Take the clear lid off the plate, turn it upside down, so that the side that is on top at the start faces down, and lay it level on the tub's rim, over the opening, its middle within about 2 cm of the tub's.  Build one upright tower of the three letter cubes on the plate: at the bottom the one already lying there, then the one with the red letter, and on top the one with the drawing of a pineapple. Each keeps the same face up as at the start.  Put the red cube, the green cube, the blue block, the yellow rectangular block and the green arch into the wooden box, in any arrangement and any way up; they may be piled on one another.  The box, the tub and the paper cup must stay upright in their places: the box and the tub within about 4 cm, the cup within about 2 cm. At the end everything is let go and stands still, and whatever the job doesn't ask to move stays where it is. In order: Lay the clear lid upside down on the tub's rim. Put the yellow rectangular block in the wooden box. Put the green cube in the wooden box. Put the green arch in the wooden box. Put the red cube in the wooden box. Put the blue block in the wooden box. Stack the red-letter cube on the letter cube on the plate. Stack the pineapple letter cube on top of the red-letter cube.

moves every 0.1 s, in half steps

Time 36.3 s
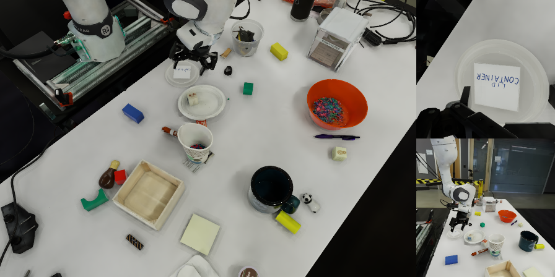C562 R479691415465594503594535498088e441529424

R477498484496496499500
R477496484496496499500
R482496484494494498500
R487496484494494498500
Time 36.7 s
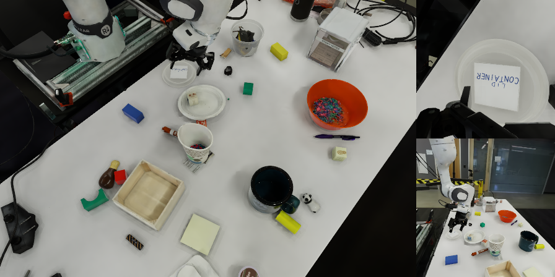C562 R477691415465594503594535499088e440528425

R492496484494496498500
R494498485494496498500
R497498485496496499500
R497498485496496499500
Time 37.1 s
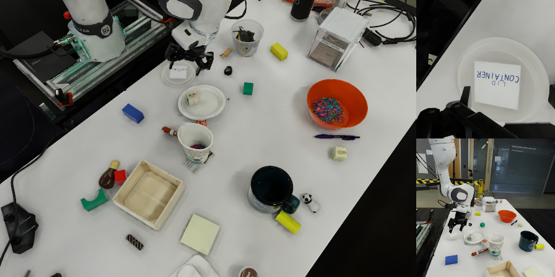C562 R476690414465594502594535499088e439528425

R497498488
R498498493
hold
hold
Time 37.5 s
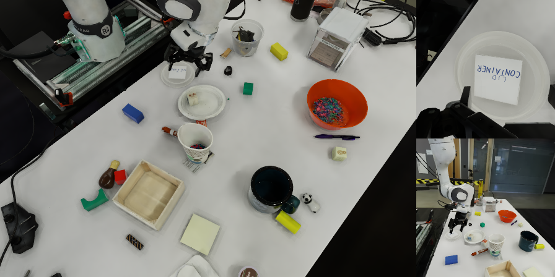C562 R476690413466594500594534500088e439528425

hold
hold
hold
hold
hold
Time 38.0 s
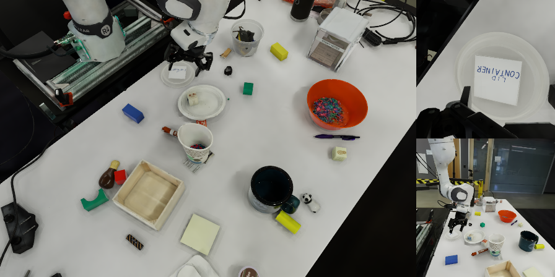C562 R476690413466594500594534500088e439528425

hold
hold
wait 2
R497500500
R493500502499502502500
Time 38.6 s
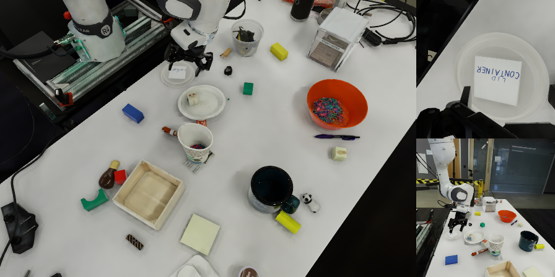C562 R476690413466594500594534500088e439528425

R488500506
R484500508500504503500
R481498508
R485496506500504503500
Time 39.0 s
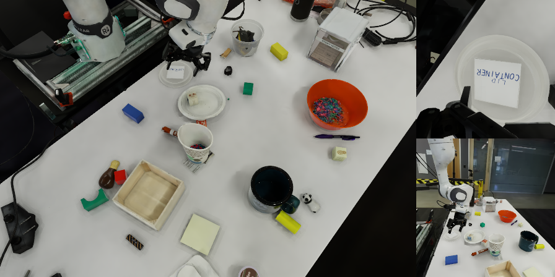C562 R474691414464593500593536498088e439527425

R485496503
R483496502
R480496502
R485496503
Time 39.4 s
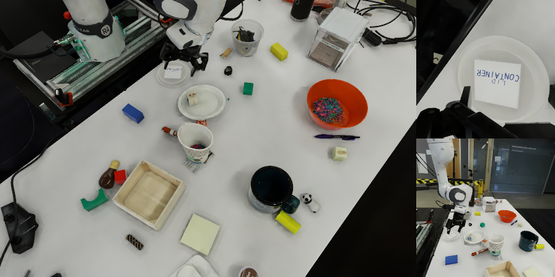C562 R472690414464593500593536498088e438527426

R485496503
R483496502
R483496502
R482496501500502500500
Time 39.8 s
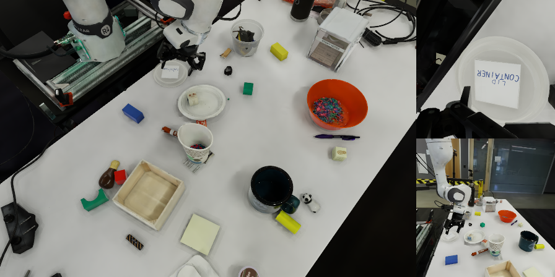C562 R469690414463593500593537497088e437527426

R482496501
R482496501
R482496501500500500500
R480496499
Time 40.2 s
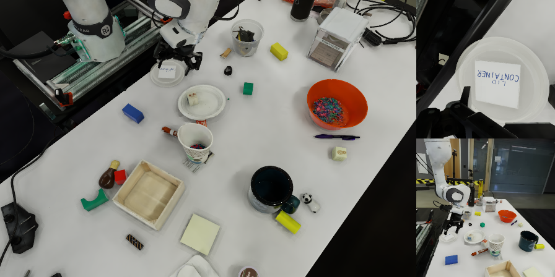C562 R467690415462593501593538497088e436526427

R481498498
R481498498
R481498498
R482498496502500501500
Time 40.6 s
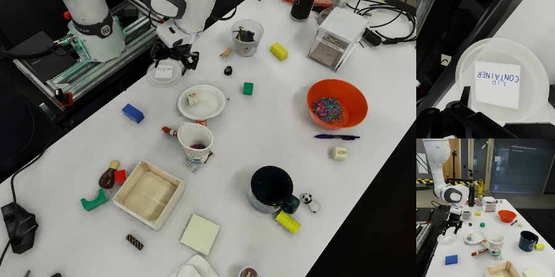C562 R464690415462593501592538497088e435526427

R481496495
R481496495
R481496495
R479496494
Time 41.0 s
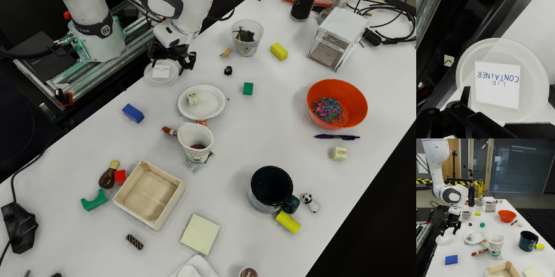C562 R461690415461592501592539496088e434525428

R479496494
R479496494
R479498494
R479498494500496500500
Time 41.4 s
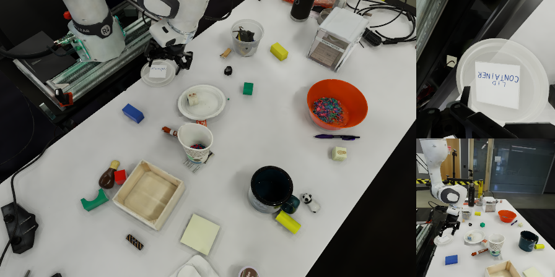C562 R459690416461592501592539496088e432525428

R481498492
R482498494
R483498492
R488498493
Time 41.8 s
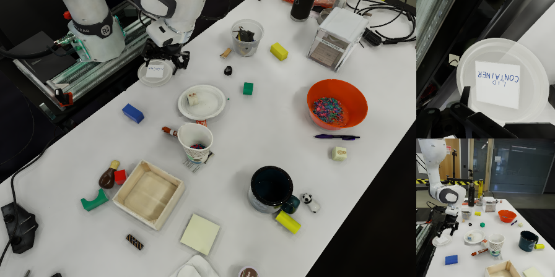C562 R456690416460592500592540497088e432524429

R492498491
R496498492
R496498492
R498498493
R498498493
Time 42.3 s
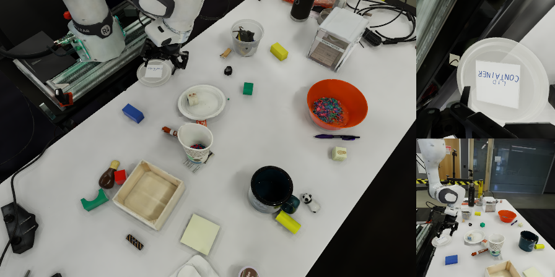C562 R455690415460592500592539497088e431524429

R498498493
R499498494
hold
hold
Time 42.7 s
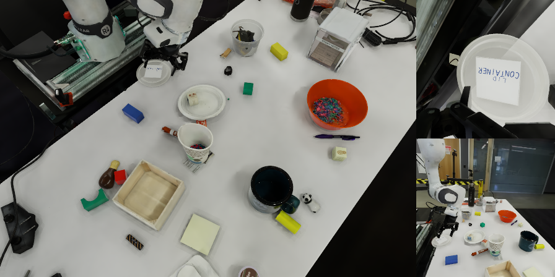C562 R455689414461592500592539496088e430524429

hold
hold
hold
hold
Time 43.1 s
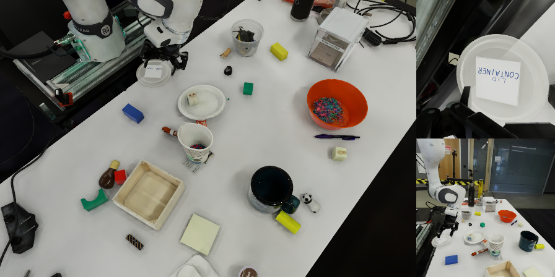C562 R455689414461592500592539497088e430524429

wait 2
R497500500
R496500502
R492500501
R489500501
R492500501
R494500501
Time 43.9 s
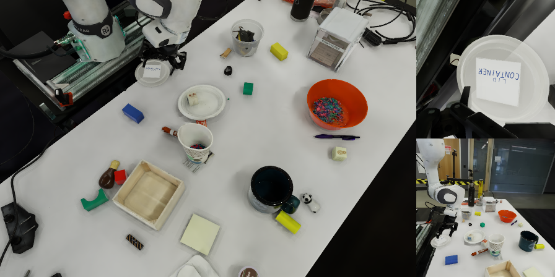C562 R454690415461592500592539497088e430524429

hold
hold
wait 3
R501494498
R504488498
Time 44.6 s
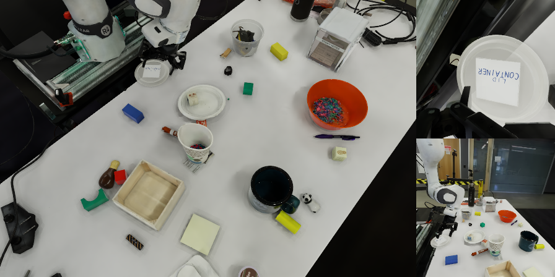C562 R454689415461592500592539497088e429524430

R508466499
R510446500
R512426504502500504500
R515414507501498506500
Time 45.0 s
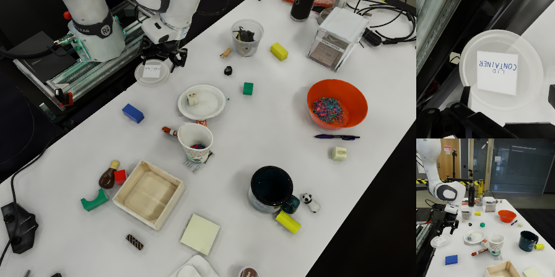C562 R455684413462592500592538498088e423522434

R515422517497488510494
R513436526494478513494
R505458535494468518491
R500474541493462522500
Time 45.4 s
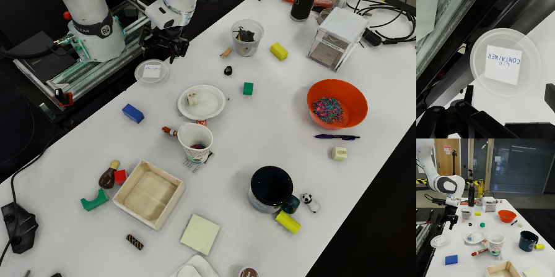C562 R456676415458590493590542507079e415521441

R497486539490458525491
R497490533486454527500
R498494532486454527492
R498496534485456529495
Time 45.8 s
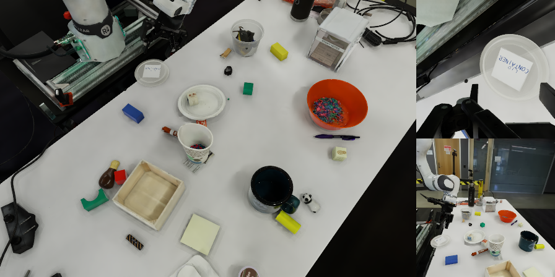C562 R455674419453585477581552526070e416521443

R501500537485458529492
R503502538483458528495
R503502538483458528492
R503502538483456528495
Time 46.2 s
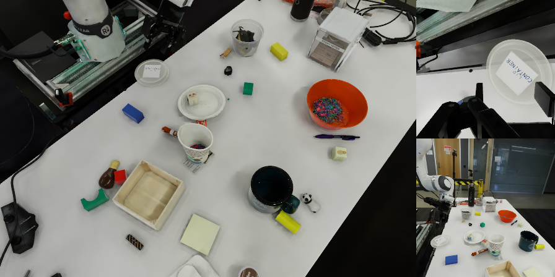C562 R453674422451577460567563540060e421521444

R503502541482456526492
R503502541483456525495
R505504542483458525492
R503504541483458525500
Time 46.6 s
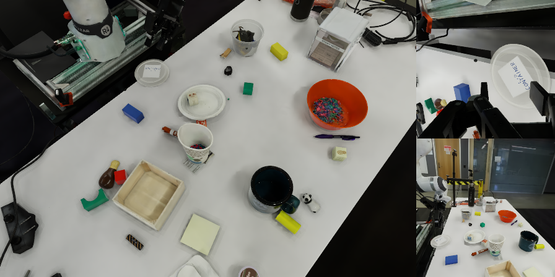C562 R452673426454569444548572549051e427523445

R505504539483462522495
R506504538484466520500
R505508532486474514500
R506512528488482511500
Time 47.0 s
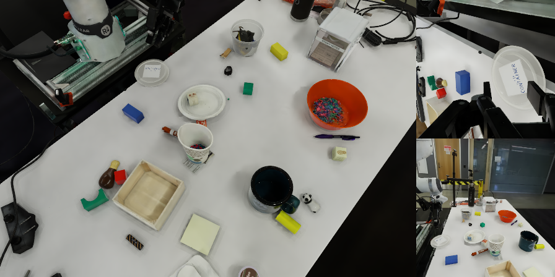C562 R452674429460562433532579553047e433525445

R508524522492490507500
R508534519492496504500
R508546516493500502500
R506554515493502502500
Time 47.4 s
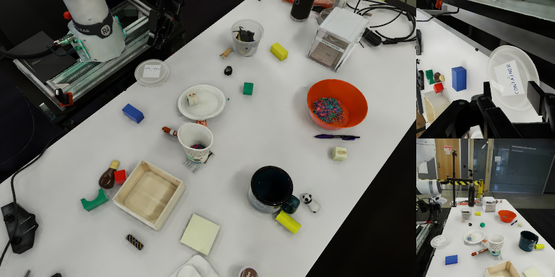C562 R452677430462560430529580553047e440527444

R506558515494502501500
R505558517
R505550519
R505544519
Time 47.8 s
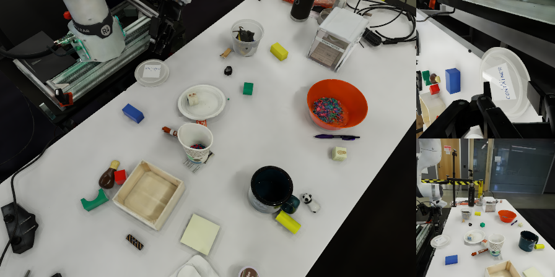C562 R452683429461559429528581552047e449531442

R506534518
R508526516
R509520515
R509516515
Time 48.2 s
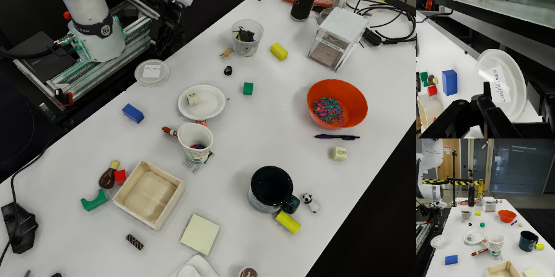C562 R452685430460559430528581552047e452533442

R509516515
R506514512
R504510508
R500506503
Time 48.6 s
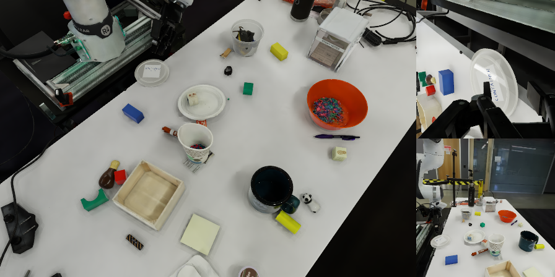C562 R453687432461559429529581551047e454535442

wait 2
R500496497
R501494498
R501494498
R501494498
R500494497
R500494497
R500494497
R500494497
R500494497
R501494498
R501496498
hold
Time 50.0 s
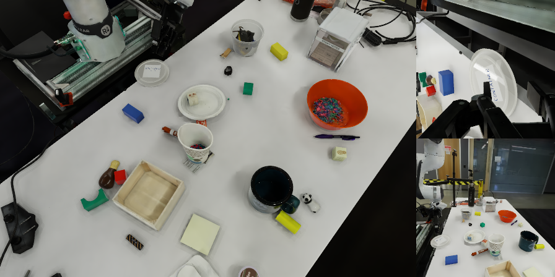C562 R453687432461559429529581551047e455535442

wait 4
R497500498
R494502495
R493506492
R493510487
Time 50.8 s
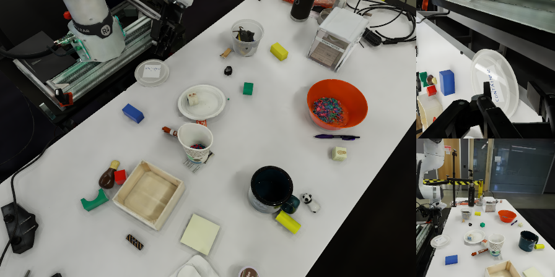C562 R452687431461558429529581551047e455535442

R494512485
R494516482
R492520481
R491522483
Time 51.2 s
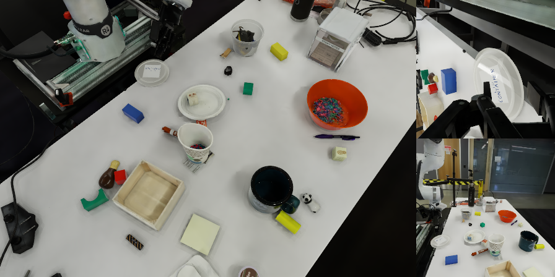C562 R452687429462557427527582550047e455535442

R490526484
R488530486504506498500
R487532490506506499500
R486534492506506499500
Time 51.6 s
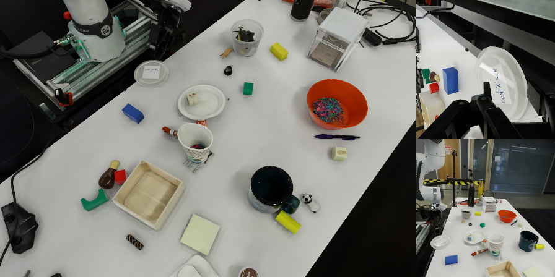C562 R451687426462557427527582550047e455535442

R486536492506506499500
R485536493506506499500
R483538492506506499500
R483538492506508499500
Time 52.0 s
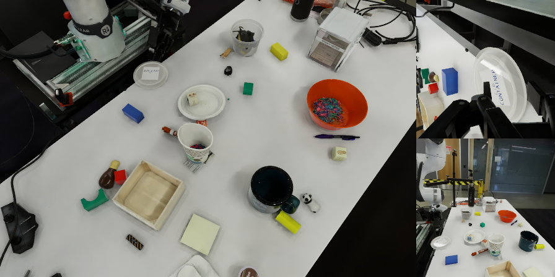C562 R450688424462556427526583550047e456536441

R485536493505508497500
R485536493505508497500
R487536494506506499500
R487532497506506499500
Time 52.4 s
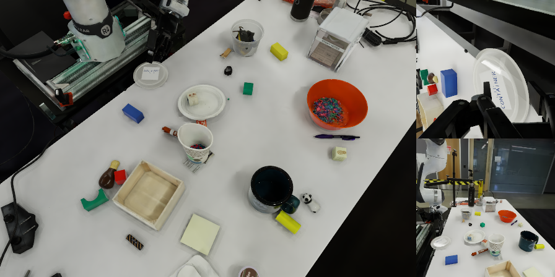C562 R449690422462556427527583550047e457537440

R487530500506506499500
R489530504506508499500
R489528504505508497500
R492528504505508497500
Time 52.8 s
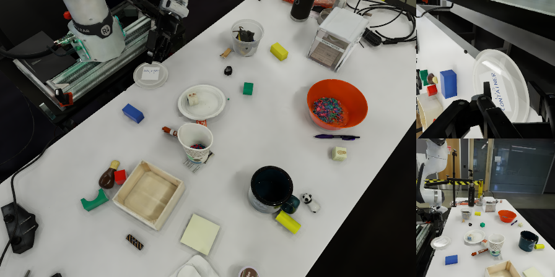C562 R449690422462557427527582550047e458537440

R492526504504506498500
R490522503504506501500
R493516502
R499510502
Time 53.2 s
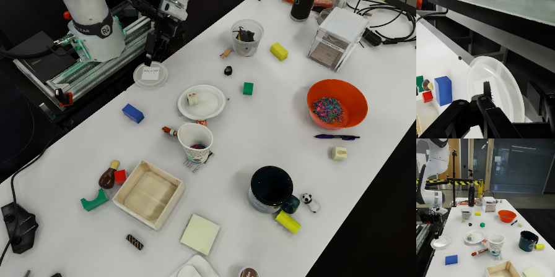C562 R447693422460558429528581551047e460539439

R506504502
R508500503
R506498502
R503498500
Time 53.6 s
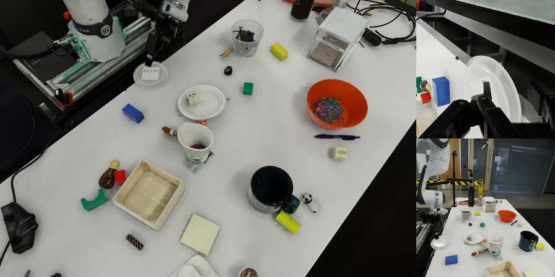C562 R448694423460559430529581551047e460539438

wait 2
R498494499
R498492499
R498490496
R497488495
R495488491
R493488487
R490488484
R489486481
R492486484
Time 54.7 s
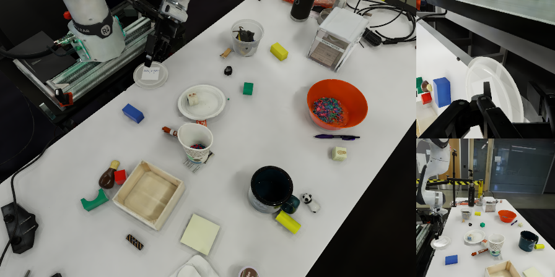C562 R447694422459558430528581551047e460539438

R494488485
R497488488
R496488489
R497488490
R497488490
R497488490
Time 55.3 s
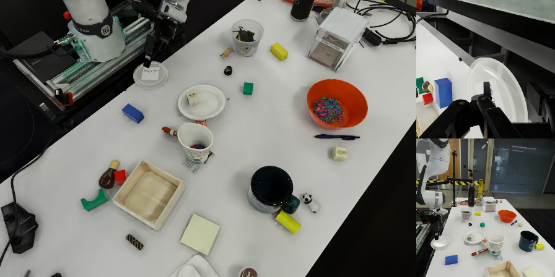C562 R446693421459558429528582551047e460539438

R499490494
R501492496
hold
hold
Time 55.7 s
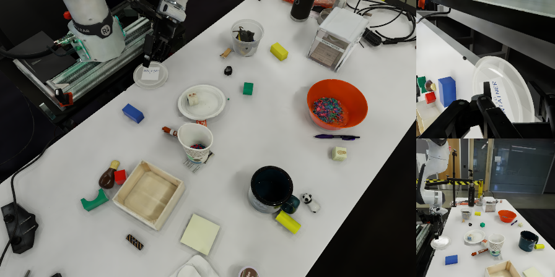C562 R446692420460558429529581550047e458537438

R500502503
R499504504
R500504503
R499502502
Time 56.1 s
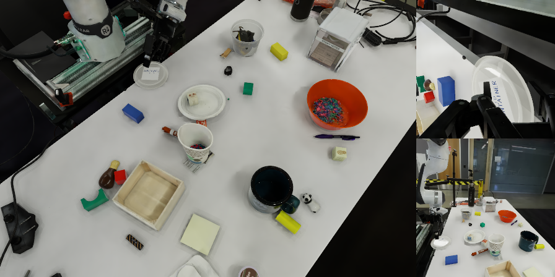C562 R446692420460558429528581551047e458537438

R499498502
R500494500
R500486500500500500495
R500476500500500500495
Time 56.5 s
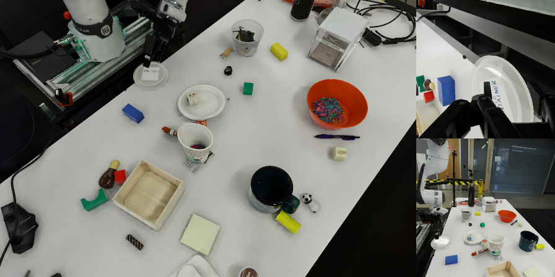C562 R447691420460559429528581551044e457537438

R498464499498500499492
R496454499
R497446495498502499492
R495442491498502499495
